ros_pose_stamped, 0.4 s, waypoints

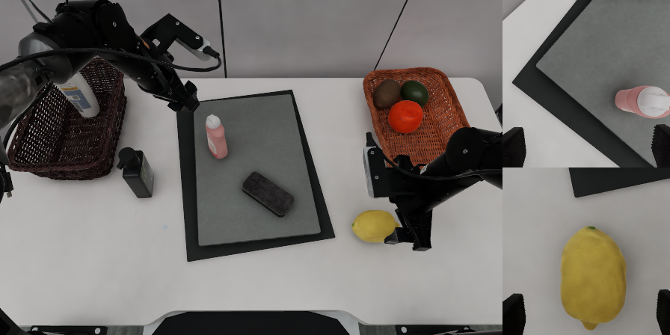R 228 -250 94, 0 19 -98, 100 -1 0, 86. L 437 139 194, 31 -27 -91, -68 -74 -1, 84. Camera -3 2 688, 49 0 -87, 0 -100 0
right_pose: {position: {x: 0.2278, y: -0.2496, z: 0.0941}, orientation: {x: -0.709, y: -0.699, z: -0.067, w: 0.069}}
right_gripper: {position: 0.0858}
left_pose: {position: {x: 0.4370, y: 0.1388, z: 0.1944}, orientation: {x: 0.911, y: -0.355, z: 0.195, w: 0.070}}
left_gripper: {position: 0.0837}

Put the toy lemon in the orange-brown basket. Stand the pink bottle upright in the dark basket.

right_pose: {position: {x: 0.2285, y: -0.2471, z: 0.0948}, orientation: {x: -0.706, y: -0.701, z: -0.073, w: 0.071}}
right_gripper: {position: 0.0866}
left_pose: {position: {x: 0.4131, y: 0.0750, z: 0.1708}, orientation: {x: 0.876, y: -0.437, z: 0.186, w: 0.090}}
left_gripper: {position: 0.0842}
